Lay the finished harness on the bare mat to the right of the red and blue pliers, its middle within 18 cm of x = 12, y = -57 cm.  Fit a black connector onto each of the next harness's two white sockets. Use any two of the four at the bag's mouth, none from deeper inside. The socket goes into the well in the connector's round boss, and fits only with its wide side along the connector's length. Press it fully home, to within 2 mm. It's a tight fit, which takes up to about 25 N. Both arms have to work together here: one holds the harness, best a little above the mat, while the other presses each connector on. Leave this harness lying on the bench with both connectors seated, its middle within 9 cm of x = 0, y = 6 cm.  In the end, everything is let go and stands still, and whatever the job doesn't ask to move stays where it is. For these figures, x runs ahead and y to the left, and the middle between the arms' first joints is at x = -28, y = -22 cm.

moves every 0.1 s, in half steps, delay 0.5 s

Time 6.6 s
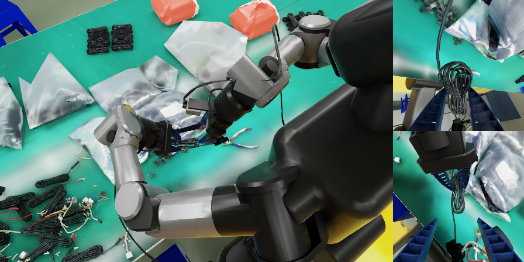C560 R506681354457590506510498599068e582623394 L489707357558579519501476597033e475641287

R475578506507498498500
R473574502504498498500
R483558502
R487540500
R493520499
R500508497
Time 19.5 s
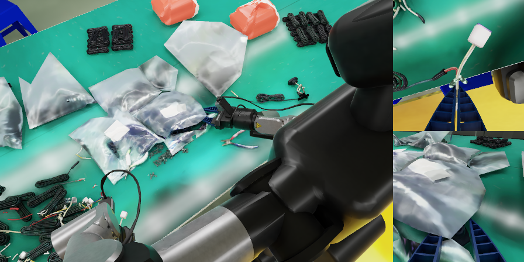C560 R507733408416537539542500591031e619671355 L445713272500600500595500531003e474592244

R511434519531490497490 L564430602507490482498
R512408527545484492490 L566432604508490481498
R515406522553482491490 L567438605506490479498
R517412517559480491490 L569444609506490479498
R518422507557476489490 L572454612506490479498
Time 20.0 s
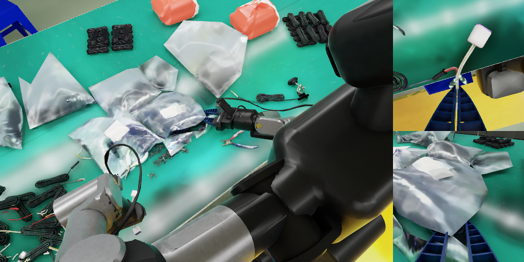C560 R508732405415538537539496592025e622671353 L458699291515599502591485539003e473591246

R516422505560476489490 L571462613506490479498
R516422505560476489490 L574472616507490478498
R514422501559476491490 L574478616507488478498
R514422501560474489490 L577488612506488477498
R514420501560474489490 L578496611505488478498
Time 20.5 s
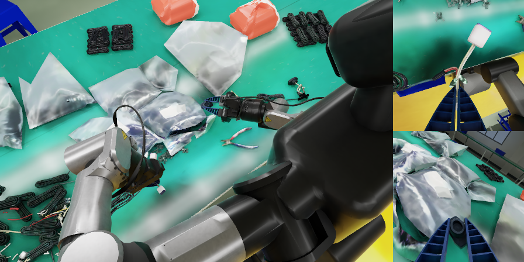C560 R511714408412530537521455587025e630671351 L475685314531595507582469548003e470599251

R513418503562474490490 L578500611503488477498
R512420502562474490490 L578502611504488475498
R504420498560474489490 L573504604505490478498e512532578
R498420493560474489490 L569504596503490480498e515524574
R467444484546480493490e485490529 L551502571501492486498
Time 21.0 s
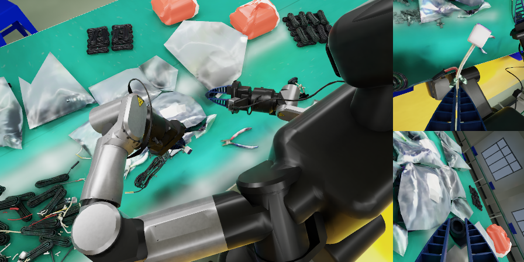C560 R516695407407523529493413549024e643665362 L497680347550585518566450556003e466617271

R438472476528488497490e449520503 L537502550500494490498
R439484480510496503490 L516502525
R453490485505498504490 L505502507
R475494496
R490488500
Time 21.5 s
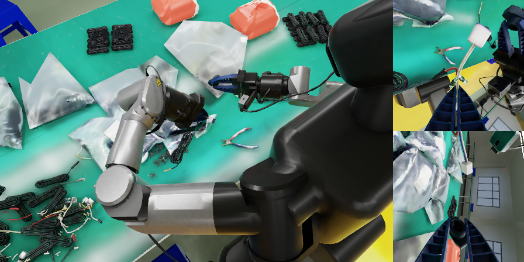C560 R516680405405523519476403497024e648658374 L515681372563573526550437559003e468626288

R498488503
R498488503
R498488503
R498488503
R498490503
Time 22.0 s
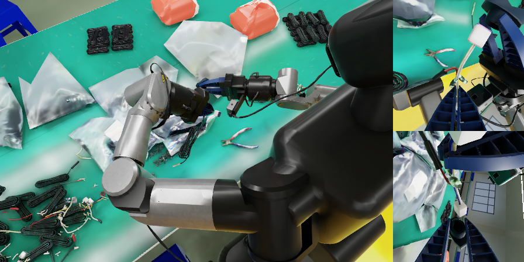C560 R506680402404522518477403494024e640662373 L517681375564572527547436560003e470628292

R499494502
R499496502
hold
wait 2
R492502494501500498490
R484506488501500496490
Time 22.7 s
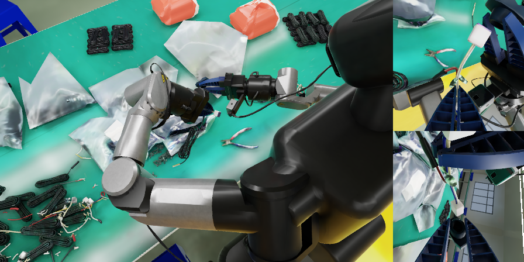C560 R506679402404521518477403493024e640662373 L517681375564572527547436560003e470628292

R481508482
R481508479498498496490
R490508484
R497502488e493512479 Le496486499
R500504490e497512475 Le494484501
R502502494
R503502493 L499500502
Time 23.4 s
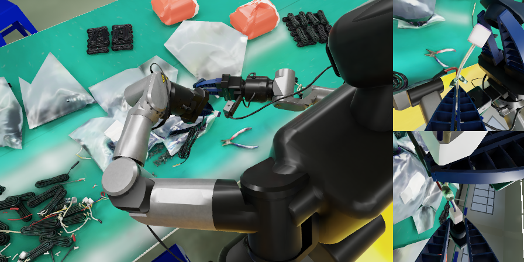C560 R503680400404523519476403492024e637663372 L517681375564572527547436560003e470628292

R503502490 L498498503503500500498
R500502490 L498498503
R501502493
R499502494 L498498503
R501502496 L498498503
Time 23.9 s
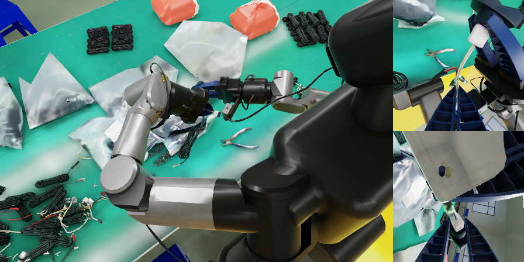C560 R502680398405524518474404492024e636665369 L517681375564572526548436560003e469626292

R501502496 L498498503
R501502496 L498498503
R501502496 L498498503
R501502496 L498498503
R501502496 L498498503
R501502496 L498498503
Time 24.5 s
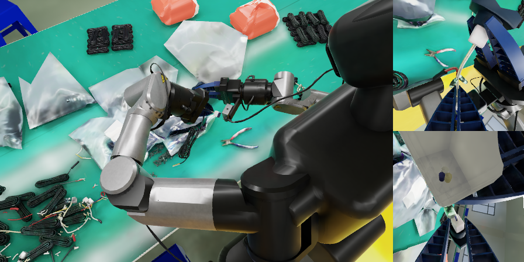C560 R502680397405524518475404492024e636665368 L517681375564572527547435560003e469626292

R500502497 L498498503
R500502497 L498498503
R500504497 L498498503
R500504490 L495498506
R501506483498498499490 L493496509
R500506477 L493494512503496502498
R500504474497496500490 L489492517506494502498
R498504473 L488492518506496502498
R497506475e499508482 L487490520506496502498
R497506475e498508483 L485490522506494502498
R498506480494496501490 L487490523506494502498
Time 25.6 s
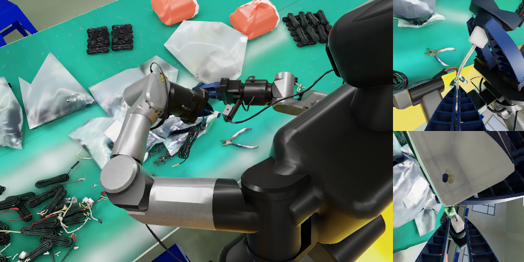C560 R503680397405524519474404492024e636666367 L517681374564572526548436560003e469626292

R498506486 L488490518504494501498
R498506486 L488492518504496501498
R500508484 L488492518504496501498
R500508484 L488492518506496502498
R498508483 L489492517506494502498
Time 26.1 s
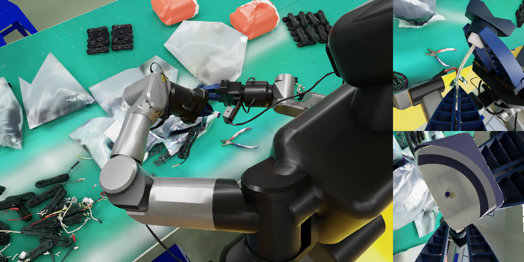C560 R503680395404523518475403492025e636667365 L516681374564572526548436560003e469626292

R498508483 L489492517506494502498
R498508483 L489494517506496502498
R498508483 L489494517504496501498
R498508483 L489494517504496501498
R498508483 L489494517504496501498
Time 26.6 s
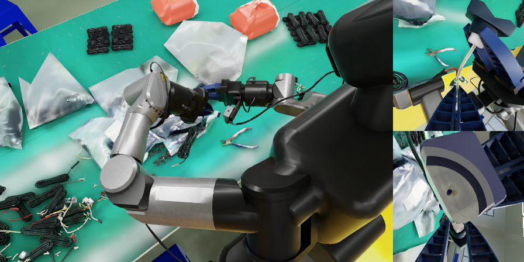C560 R503680395404523517475403492025e636666366 L516680374564572526548436560003e469626292

R498506483 L489492517504496501498
R498506483 L489492517504496501498
R498506483 L489492517506496502498
R498506483 L489492517506496502498
R498506483 L489492517506496502498
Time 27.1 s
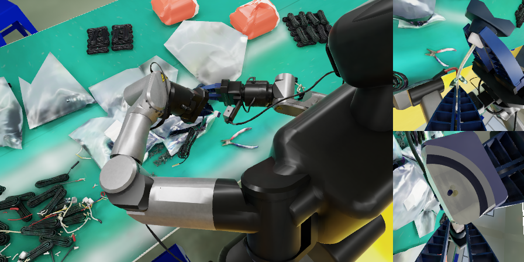C560 R503680395404523517475403492025e636666366 L516680374564572526548436560003e469626292

R498506483 L489492517504496501498
R498506483 L489492517504496501498
R498506483 L489492517504494501498
R498506483 L489492517506494502498
R498506483 L489492517506496502498
R498508483 L489494517506496502498
R498508483 L489494517504496501498
R498506483 L489494517504496501498
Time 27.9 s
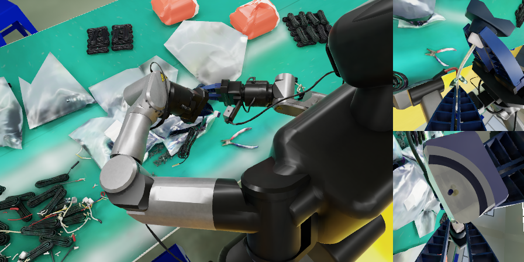C560 R503680395404523517475403492025e636666366 L516680374564572526548436560003e469626292

R499504489 L491494511
R499500494500498500490 L495496506502498501498
R500498500 L498498503
R500500503500502500490 L501502498500500500498
R500500503e497506488
hold
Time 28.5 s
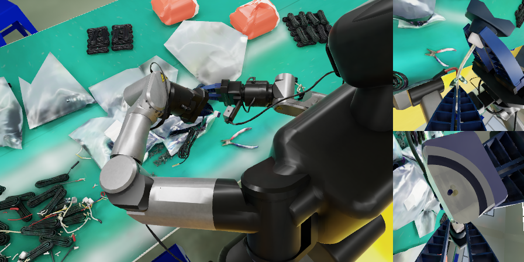C560 R503680395404523517475403492025e636666366 L516680374564572527548436560003e469626292

hold
hold
hold
hold
R500500500500500500523
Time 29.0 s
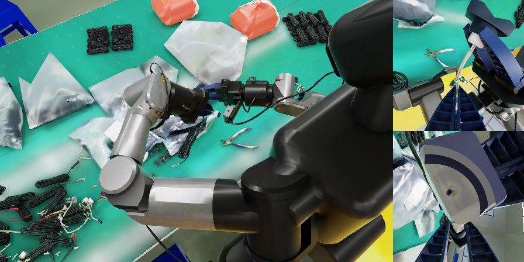C560 R503680395404523518475403492024e636667365 L516680374564572527548436560003e469626292

R500500497500500500523 L499500502
R517496495500500500519
R535494495 L503498500
R560498492489504504500 L504498498
R577504484478508508500 L504498498
R561524485462516513500 L504498498
R536538488449520518500 L504498498
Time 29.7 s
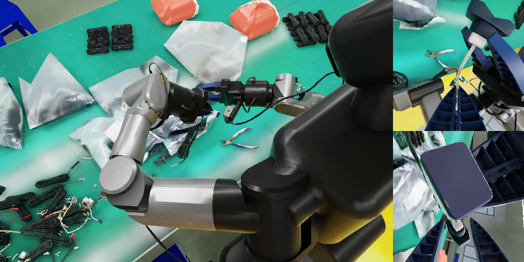C560 R503679395404523517476403492044e637667364 L516681375563572528547436560003e469626292

R523544488445522520500 L504498495510514503498e497490498
R523548488444522519500 L503496493522526507498e497492495
R523546488443522521500 L501498486537542514498
R521546486445522520500 L502496481550556517498
R521548483447522519500 L499496479557562518498
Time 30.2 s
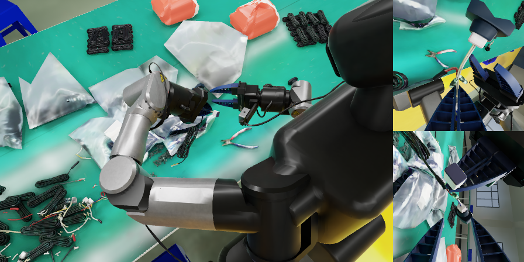C560 R517681391404517521487403520046e649666353 L516680375563572527547436560003e469626291

R519548482445520520500 L499494479561566520498
R519546482445520520500 L500494477562568522498
R519546482445520520500 L502494478565568521498
R519548482445520520500 L499496479566566520498
R519550482447520519500 L499494479566566520498
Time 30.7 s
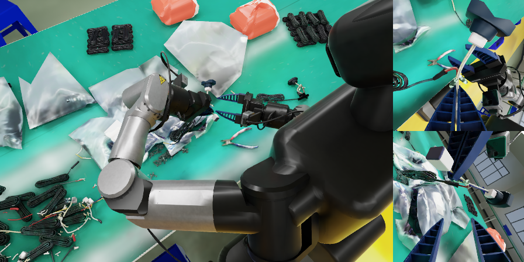C560 R522691388407512533514426565046e649667339 L516679372566570527572430505003e469626289

R514566486447520519500 L500494477565566521498
R507580488445520520500 L502494478566566520498
R491592495467510512500 L501494480567564518498e499500479
R479594504488502503500 L503494480567562518498e496498479
R478576508 L500496477563558520498
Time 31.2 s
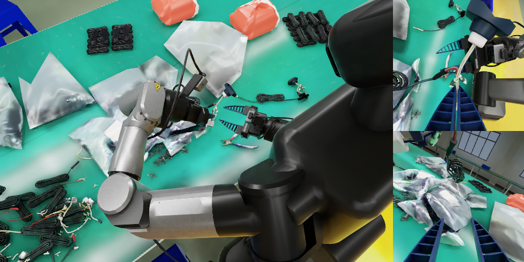C560 R527702385412513545540472587046e648667333 L516677366570567526558469425003e469629284

R479552507 L502494478559556516498
R488524503 L501496486544542512498
R494506498 L502498491531528507498
L501500496515514504498e495486493
Re498500512 Le493484497
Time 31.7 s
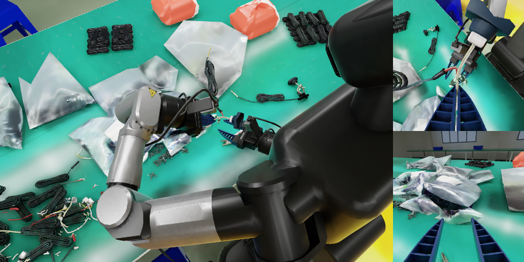C560 R527722385415518550551501586046e642669338 L516676362572565525508528404003e469631279

Re498500512
hold
hold
hold
hold
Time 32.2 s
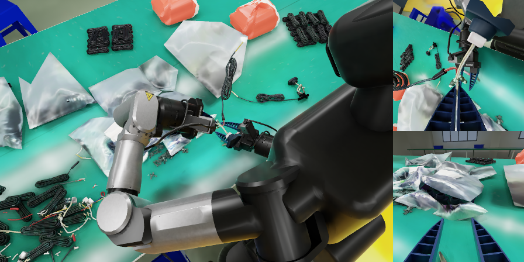C560 R525727385415518549550501586046e638671342 L517675359574563524479555419003e469632277

hold
hold
hold
R483504509498500496491
R465506518495500491491
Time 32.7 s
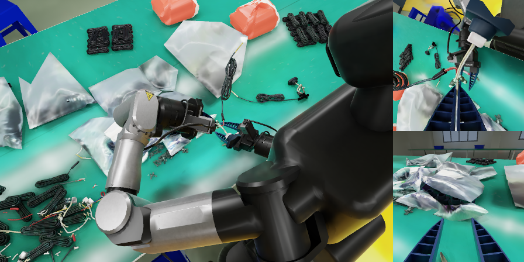C560 R525726385415518549550500587046e637671343 L517675359574564523479554419003e469631277

R434502534491500485495
R452498528493500489500e461506484 Le500500497
R485490516e489502504 Le500500497
R502498504e504500514 Le500500497
Re503500512 Le500500497
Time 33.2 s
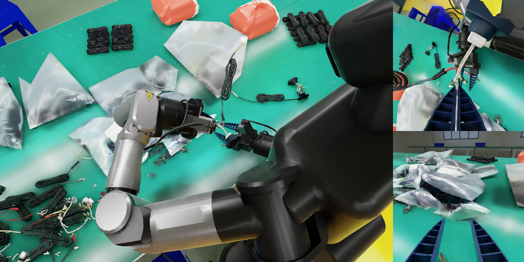C560 R523728386415521548549499587041e636671343 L517675359574564523479554419003e469631277

R465502515496498492500
R465504515496498492500e455504464 Le500500497
R489494517495506503500e482500491 Le500500497
R501506506498502499500
R496500502e498500503 Le500500497
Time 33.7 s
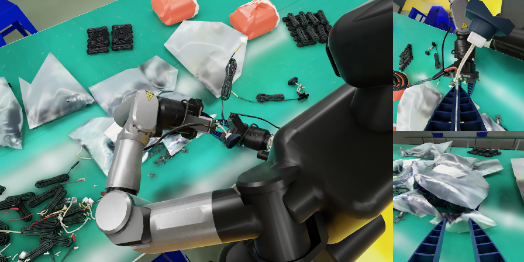C560 R516728390416528547549500587038e630672341 L517675359574564523479554419003e469631277

Re504500514 Le500500497
R465514518498500499500
R463512517e466500542 Le500500497
R447514524500498497500
R453522524
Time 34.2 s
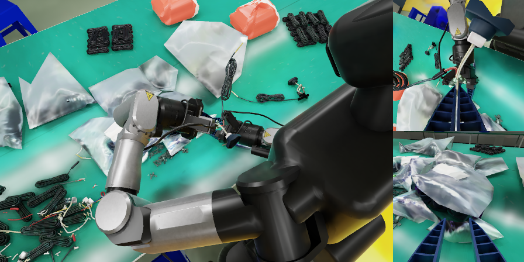C560 R511729392417532546548499588038e624672338 L517675359574564523479554419003e469631277

R456514523
R480510509e476492540
R495506503e495496522
R503504500
R503504500
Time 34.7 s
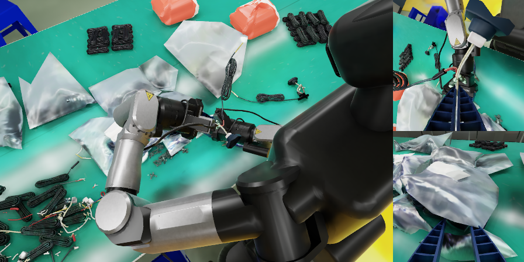C560 R502732397418534546549501587038e617672347 L517675359574564523479554419003e469631277

R503504500
R504502501
R503502502
R502502501
hold
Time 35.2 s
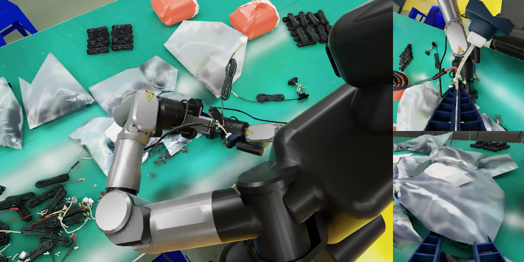C560 R499733398418534546548500588038e612671353 L517675359574564523479554419003e469631277

hold
R506504499500500500463
R508504496500500500463
R506504492500498497475
R505506494498500499475
R502486497503494502475e516498518
R501470496509488502490
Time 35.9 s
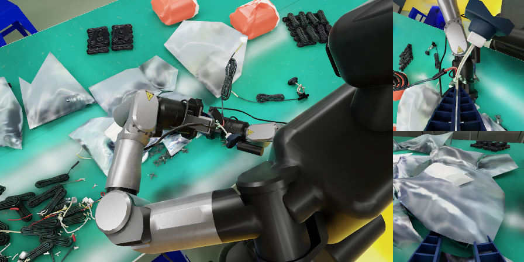C560 R499733398418534546548500587032e612671353 L517675359574564523479554419003e469631277

R501434496521476509490
R501408486526464516490
R515416478536454516490
R518424468541448520490
R522438459542446518490
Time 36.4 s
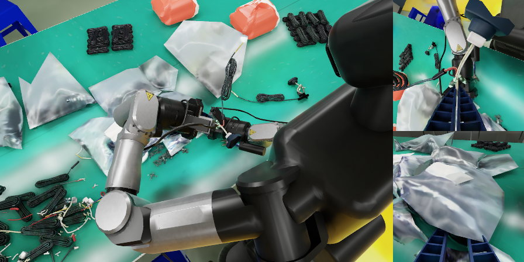C560 R501732397416533544546499589026e615670356 L517675359574564523479554419003e469631277

R523442462543448517490
R523442462540448517490
R524442463539448518490
R526442464539448518490
R525444466540450517490
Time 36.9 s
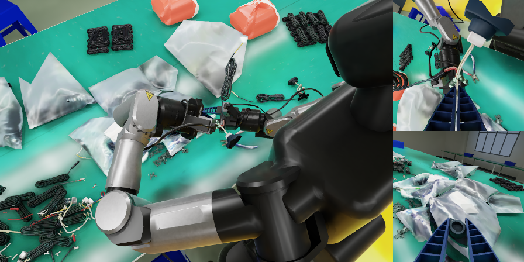C560 R505711392401508513511475596026e625661378 L517675359574564523479554419003e469631277

R518440461541450520490
R515436453538450520490
R492444443526466513490
R472452436515482507490
R472464439505490504490
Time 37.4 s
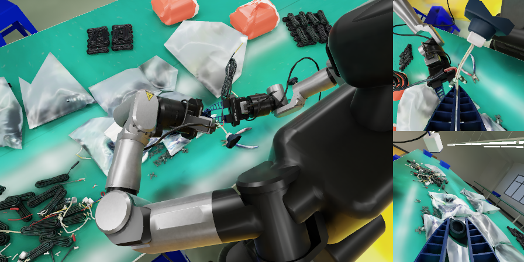C560 R512697382406495467476442578026e621648393 L517675359574564523479554419003e469631277

R477474456
R488486477e504504498
R496490489e507506498
R500496497
R500498497
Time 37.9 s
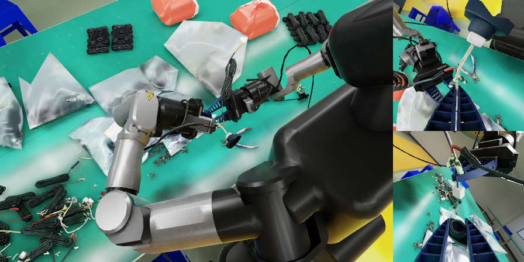C560 R510685368418496443465426557026e615640399 L517675359574564523479554419003e469631277

R500498497
R501498496
R499496494
hold
hold
